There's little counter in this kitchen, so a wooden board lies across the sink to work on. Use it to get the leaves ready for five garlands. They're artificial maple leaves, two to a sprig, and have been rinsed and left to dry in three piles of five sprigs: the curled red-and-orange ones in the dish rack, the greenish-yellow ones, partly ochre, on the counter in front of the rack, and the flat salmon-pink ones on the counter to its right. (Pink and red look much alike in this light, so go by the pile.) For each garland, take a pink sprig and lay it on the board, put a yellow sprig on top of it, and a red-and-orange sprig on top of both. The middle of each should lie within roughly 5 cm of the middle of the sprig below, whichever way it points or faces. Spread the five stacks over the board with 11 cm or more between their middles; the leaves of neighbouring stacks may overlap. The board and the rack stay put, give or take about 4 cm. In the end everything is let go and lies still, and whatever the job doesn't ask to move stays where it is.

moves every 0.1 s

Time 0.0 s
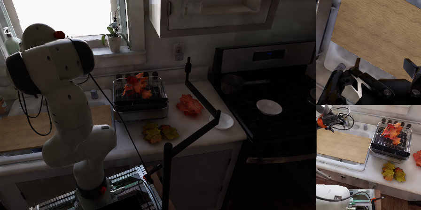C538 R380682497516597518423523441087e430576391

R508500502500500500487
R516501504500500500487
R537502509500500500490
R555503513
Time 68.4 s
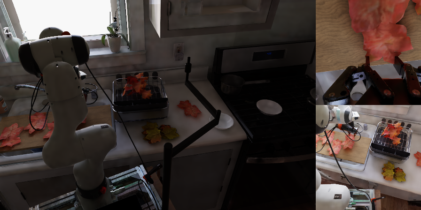C538 R384720524502600500400502495053e415588432

R499517514
R499511514
R499508513
R499505513
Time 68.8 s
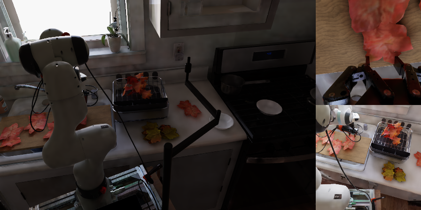C538 R384723525502600500400502495053e414589433

R499504513
R500504513500502501514
R500504512500501501514
R501505511500501500514
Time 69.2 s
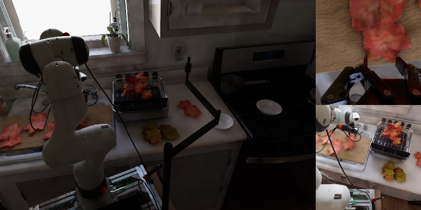C538 R383723526501600501400501496064e413589434

R502504508500501500506
R501503505
R501501502
hold
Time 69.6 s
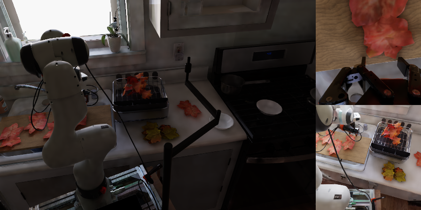C538 R384724528501600501400501496067e413591436

R500498498
R500498498
R500498498
R500498498
R500498498
R500498498
R500498498
R500498498
R500498498
R500498498
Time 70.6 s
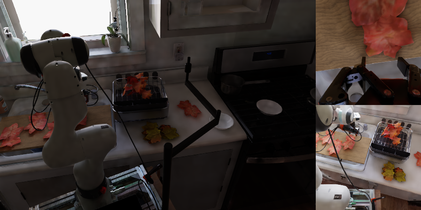C538 R383724529501600501400501496067e413591436

R500499497
R501500497
R501500497
R501500497
R501500498
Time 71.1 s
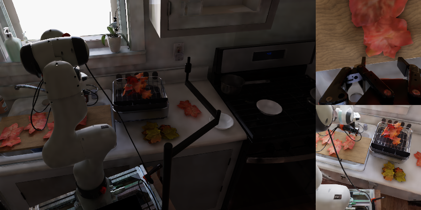C538 R383724528501600501400501496067e413590436

hold
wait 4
R500493500
R500487500
R502473500
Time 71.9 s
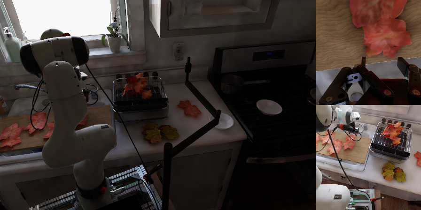C538 R383722528501600501400501496067e414589434

R504462500
R515453500500500500507
R526449501500499500507
R543451502501499500505
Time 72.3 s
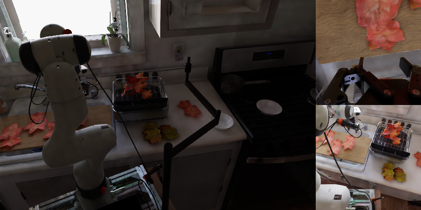C538 R386709528499600501400499496074e418585428

R556455501
R567462499502498500500
R574467496502496500500
R579472495503495500500
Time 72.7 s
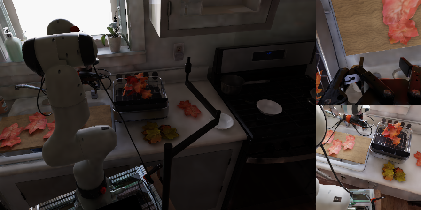C538 R406697529498600503400498494074e425581420

R582474494504495500500
R584478493505495501500
R585480493505495501500
R586483493505494501500
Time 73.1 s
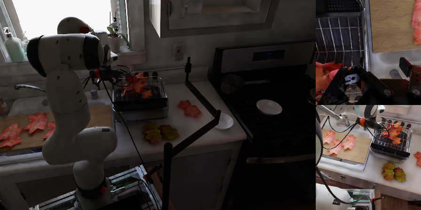C538 R432690527496600506401497489074e432578413

R585484494506494501500
R585487495507495502500
R585489497507495502500
R586491499508495502500
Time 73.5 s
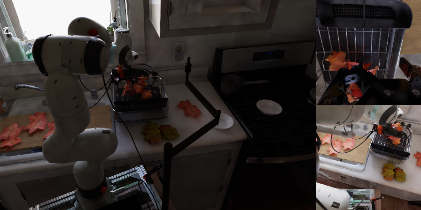C538 R459686524494599511401495484074e437577409

R587493501508495501500
R588495503509495500500
R590496506508495500500
R592500509508495499500
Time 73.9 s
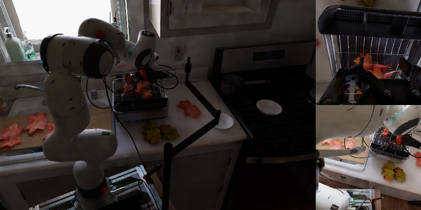C538 R484684521489598519403493478074e441578409

R594505511507495498500
R592510512505495498500
R591514512503495498500
R587520514502495498500
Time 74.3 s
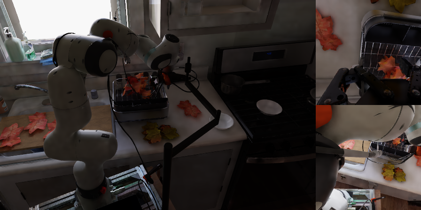C538 R508685520487596526404494474074e445581417

R584525516502495497500
R577532521501495497500
R571538525500495497500
R563545534499496498500
